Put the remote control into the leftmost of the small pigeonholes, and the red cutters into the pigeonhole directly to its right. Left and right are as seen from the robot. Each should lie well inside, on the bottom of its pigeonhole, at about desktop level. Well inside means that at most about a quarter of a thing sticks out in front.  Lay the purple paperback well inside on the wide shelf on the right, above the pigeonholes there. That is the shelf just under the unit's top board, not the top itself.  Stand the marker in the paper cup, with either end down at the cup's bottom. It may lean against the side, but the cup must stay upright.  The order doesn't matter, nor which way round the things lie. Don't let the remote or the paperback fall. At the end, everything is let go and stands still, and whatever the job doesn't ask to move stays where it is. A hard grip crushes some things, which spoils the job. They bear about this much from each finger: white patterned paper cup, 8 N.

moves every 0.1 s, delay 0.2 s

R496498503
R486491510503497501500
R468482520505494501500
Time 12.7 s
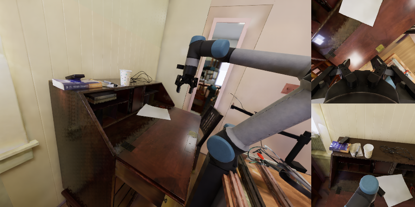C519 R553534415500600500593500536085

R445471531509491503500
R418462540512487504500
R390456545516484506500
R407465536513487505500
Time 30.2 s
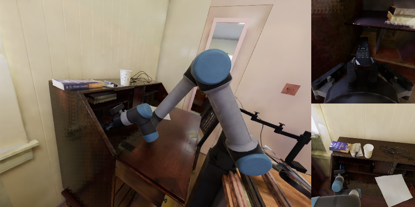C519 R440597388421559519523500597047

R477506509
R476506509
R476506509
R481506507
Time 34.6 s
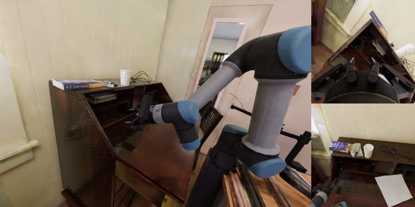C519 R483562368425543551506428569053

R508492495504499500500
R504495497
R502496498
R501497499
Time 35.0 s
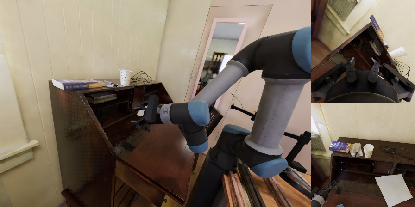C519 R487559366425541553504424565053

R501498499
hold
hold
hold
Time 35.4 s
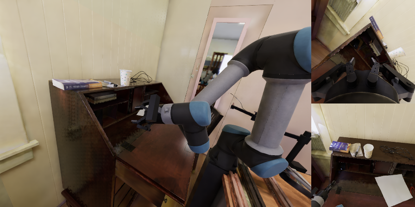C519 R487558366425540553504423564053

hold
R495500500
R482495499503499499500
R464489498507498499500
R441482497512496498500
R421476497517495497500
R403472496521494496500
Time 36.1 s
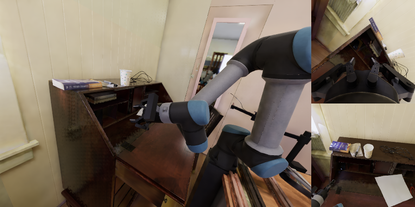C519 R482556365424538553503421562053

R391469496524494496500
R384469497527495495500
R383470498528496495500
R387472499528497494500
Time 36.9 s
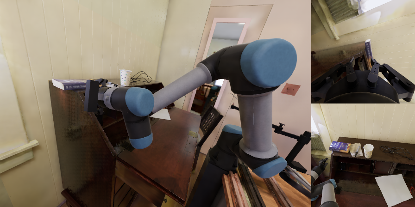C519 R436542363422522558494404528053

R453495503514500496500
R470499503509501497500
R482501503505500498500
R490503503503500499500
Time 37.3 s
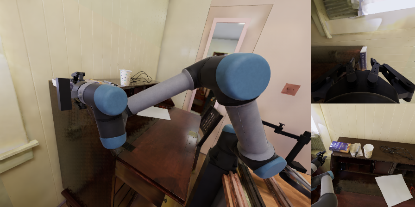C519 R419538363422515561490401512053

R494504503
R496504503
R497504502
R498504502
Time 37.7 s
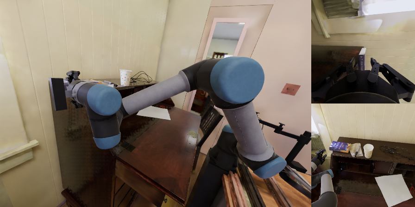C519 R417537363422514561490401509053

R499503502
R500502501
hold
hold
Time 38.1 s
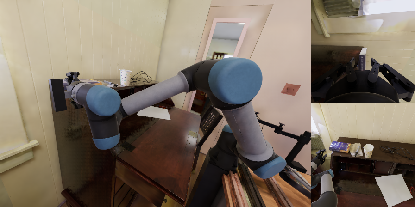C519 R416538363422514561489401508053

hold
R496501503501499501508
R492503507502497503508
R488505511503496504508
R485506513504495505508
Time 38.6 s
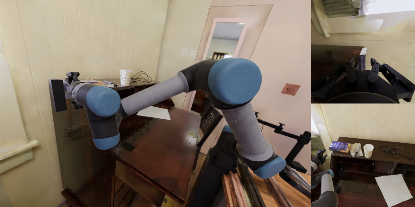C519 R416538364422513561490401508054

R487505512504495505500
R485504512503497503500
R484502512502498502500
R482501513
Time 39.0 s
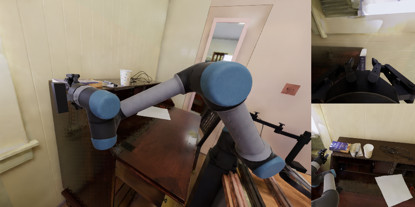C519 R412540367419508558493400505061

R481501513
R480501514
R482501512
R484501511
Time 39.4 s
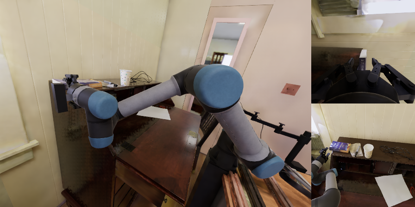C519 R408540370419507558494400504061

R486501509
R489501508
R490501506
R492500505
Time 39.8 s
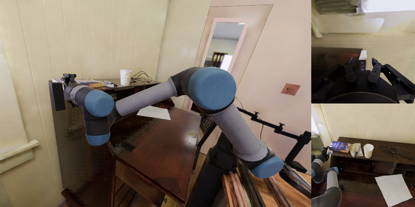C519 R405541372419507558494400504061

R494500504
R496500503
R497500502
R498500501500500500460
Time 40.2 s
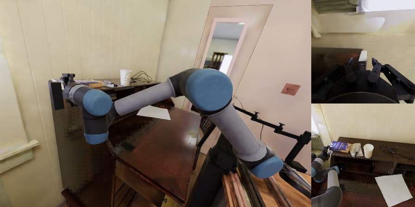C519 R403541374419507558494400504061

R499500500500500500460
R499500500500500500460
hold
R500500499500500500460
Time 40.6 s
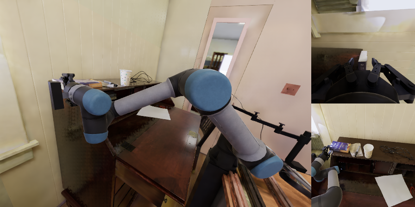C519 R402541374419507558494400504053

R501500499500500500470
R501501499500500500472
R501501499500500500472
R501501499500500500472
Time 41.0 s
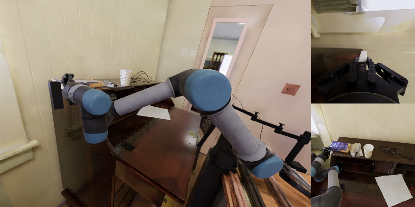C519 R402541374419507558494400504028

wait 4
R501482499
R502463499
R519451507
R537442516500499500490
R554439525499498501490
R547451523
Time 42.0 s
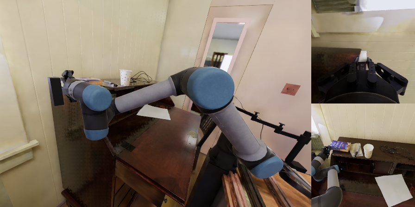C519 R403536374419508558493400504028

R553452526499498501490
R557451528500498501490
R564448531500497501490
R552456525
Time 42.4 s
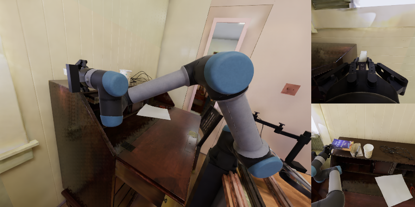C519 R415525380418508556493400504028

R556454527
R558453528500498501490
R564449532500498501490
R552457526
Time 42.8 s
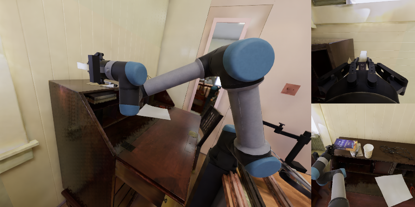C519 R428515386417508555492400504028

R556456527500498501490
R541466519
R529475513
R518483508
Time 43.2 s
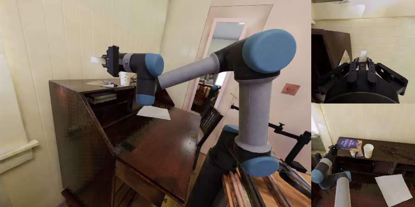C519 R441505393416509553492400504028

R510488504
R506491502
R504493501
R503494501
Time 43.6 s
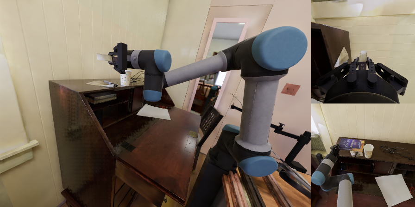C519 R446502395415509553492400504028

R502496501
R501497500
hold
hold
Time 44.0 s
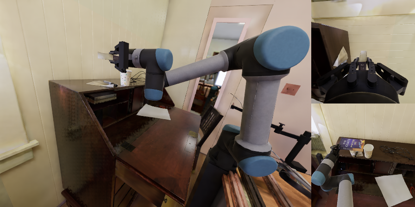C519 R447500396415508553493400504028

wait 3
R504501508
R520502531
R545505561
R576508588499501499490
R568507576
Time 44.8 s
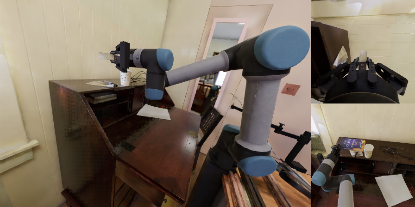C519 R449500400415508553493400504028

R591512582
R609519577500502500490
R591517559
R603523551
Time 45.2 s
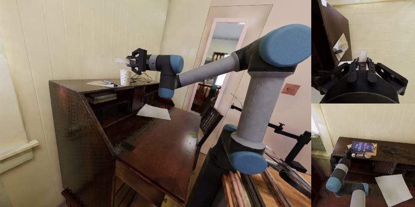C519 R466502418416509553493400505028

R603527537500502500490
R599529526
R582526516
R556519507
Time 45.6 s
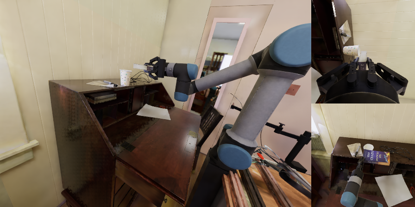C519 R493508432417509555493400505028

R534512502
R517506500
R508503500
R504502500
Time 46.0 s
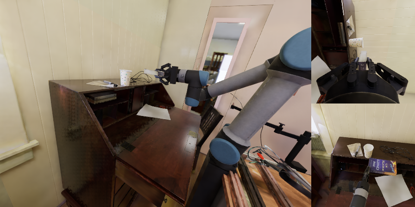C519 R506512434417509555493400505028

R502501500
hold
hold
hold
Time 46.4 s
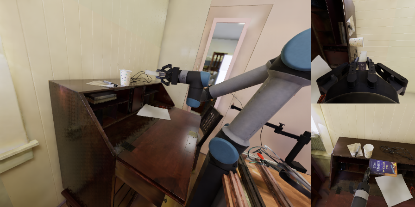C519 R507512434417509555493400505028

R498502506
R493508524
R488518552500499499490
R487532584500498499490
R492547615500496498490
R496541598500497499490
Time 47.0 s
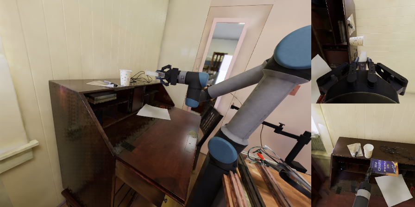C519 R506515441417509555492400505028

R509554615500496499490
R527566625500496499490
R526556601499497500490
R543567608499496500490
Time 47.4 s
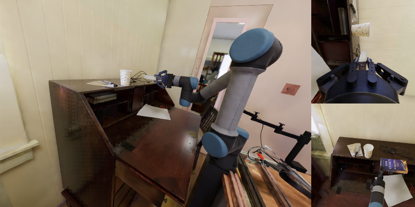C519 R505525464415510553491400504028

R557574605499496501490
R549561581500497501490
R557565577500497501490
R557560564
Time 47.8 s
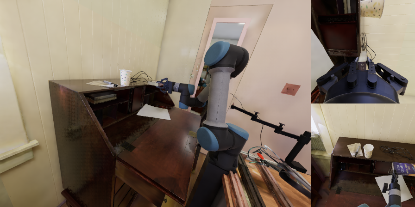C519 R514540490414510550491401505028

R550551550500498501490
R536537535
R523524521
R512514511
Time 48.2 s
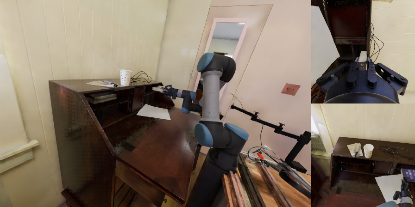C519 R527554506413509548492400504028

R505508506
R502505503
R501503502
R500502502
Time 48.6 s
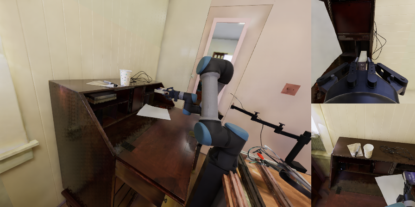C519 R531558509412509548492400504028

hold
hold
hold
hold
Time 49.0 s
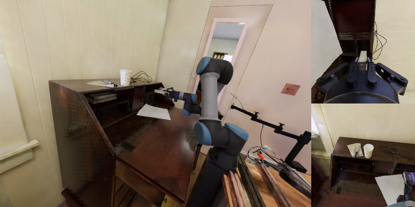C519 R532558510412509547492400504028

hold
R499506500
R499512500
R498515500
R494513504500498500490
R490510508500496500490
R486506511500494499490
R483504513500493499490
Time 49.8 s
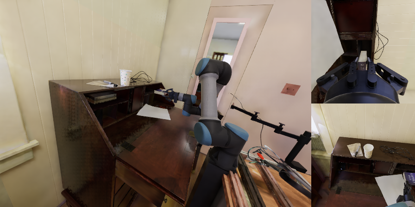C519 R531562511412509547492400504028

R481503514500493499490
R480502515500492499490
R480502515500492499490
R482502514500493499490
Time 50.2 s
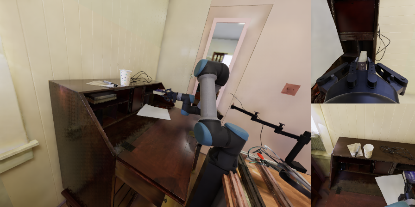C519 R528563514410510543491400504028

R482502513500493499490
R482502513500493499490
R481501514500493499490
R481501514500493499490
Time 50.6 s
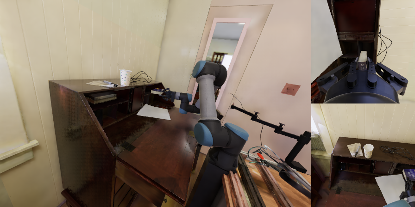C519 R524563518408511538490401504028

R480501515500493500490
R480502515499492500490
R480502515499492500490
R482502514499493499490
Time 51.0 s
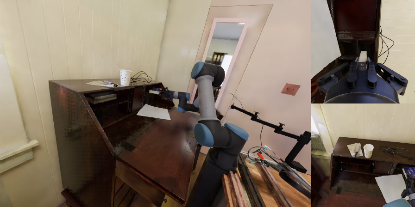C519 R519563521406511532489401503028

R482502514500493499490
R482501514500493499490
R481501514500493499490
R481501514500493499490
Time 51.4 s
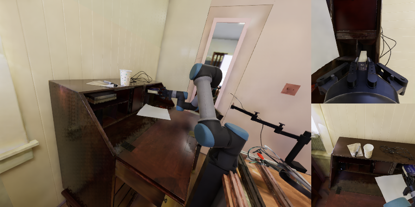C519 R515564526404512526488401503028

R480502514500492499490
R480502514500492499490
R480502515499492499490
R482502513499493500490
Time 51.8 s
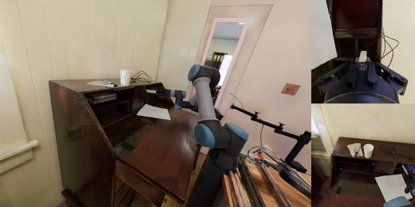C519 R510564530403513521487401502028

R482504512499495500490
R482506510500497500490
R484507508
R486507506
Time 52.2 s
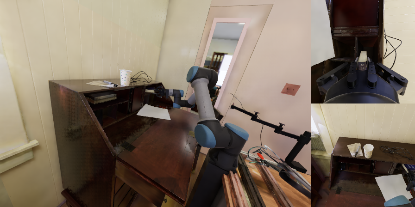C519 R506565533402513516487401502028

R489506503500499500516
R492504502500499500516
R493502500500499500532
R494501500500500500532
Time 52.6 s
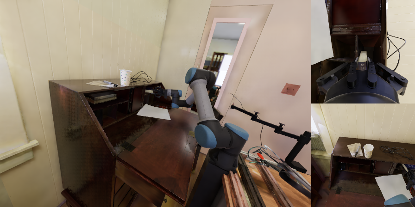C519 R503566535402513515487401502028

R494501500500500500540
R494501500499500500531
R495501500499500500517
R496501499499500500516
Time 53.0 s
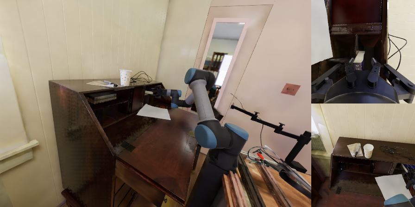C519 R502566535402513515487401501059

R503501498
R510501497
R516501496
R521500496
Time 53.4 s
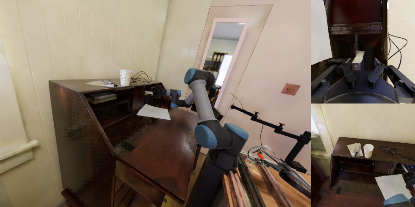C519 R502566535402513515487401502076

R523499496
R523498496
R526491493499500497460
R530485489497500493460
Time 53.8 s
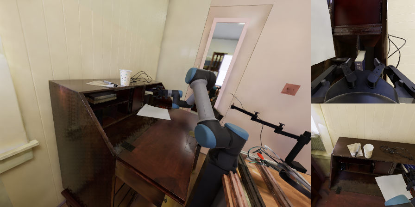C519 R506567534402514515487401502076

R534479485495500490460
R536475482494500488490
R529480485495500490465
R520486488496500493480
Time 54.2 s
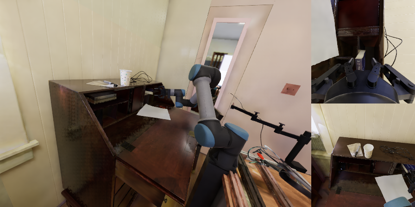C519 R514564532403520514481402505044

R512491492498500496489
R507495495499500498489
R504497497
R502497498
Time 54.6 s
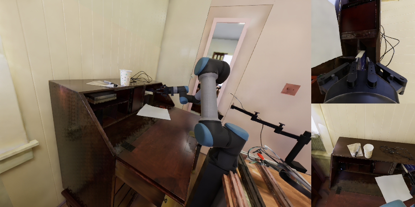C519 R518561529404526513475403508025

R502498499
hold
hold
hold
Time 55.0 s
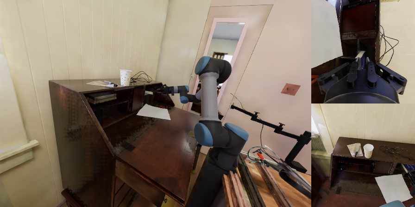C519 R519560529404526513475404508025

hold
R500501501499500500500
R502503501495502499500
R505507503490505499500
R510511504483508498500
R515515505477512497500
R519519505471515497500
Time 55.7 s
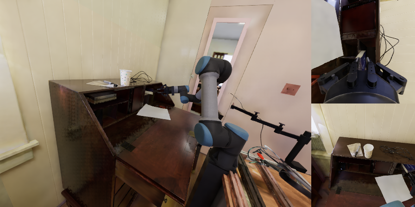C519 R520561529405527514475404514025

R524523505465519496500
R528527505461522496500
R531530504457525496500
R535532503454528497500
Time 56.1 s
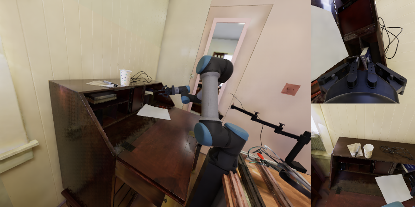C519 R524566531408534519476412540025

R537533501453530497500
R539534499452532498500
R540535497453534498500
R540534495454534498500
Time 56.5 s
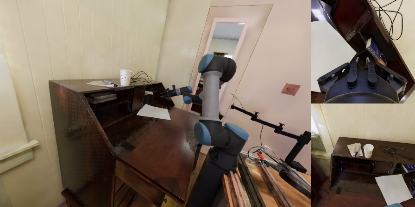C519 R532573531413543524485431571025

R540533494456534499500
R538531492459533499500
R536529491463531499500
R533526491468529499500
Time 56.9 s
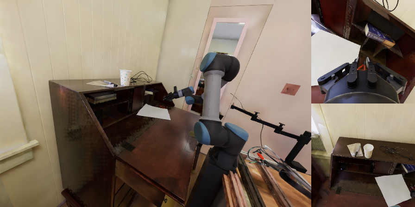C519 R541581531421555528507463593025

R528522491473525499500
R523518492478521500500
R517513494484515500500
R511509496490510500500
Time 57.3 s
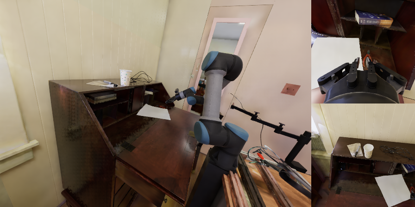C519 R550588528430564530533492594025

R506505497494505500500
R503503498497503500500
R502501499
hold
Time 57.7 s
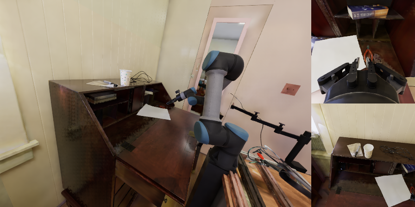C519 R552589528432566530540499592025

hold
hold
hold
hold
